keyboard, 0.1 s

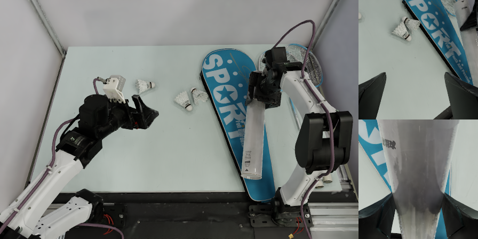R 260 830 555, -10 92 37, 97 17 -15, 64. L -127 712 453, 54 35 76, 81 -44 -38, 86. Camera 947, -2 86 51, 100 2 0

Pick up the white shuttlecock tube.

R> a11 e1 j1 x16 L> d5 f5 s2 k2 e1
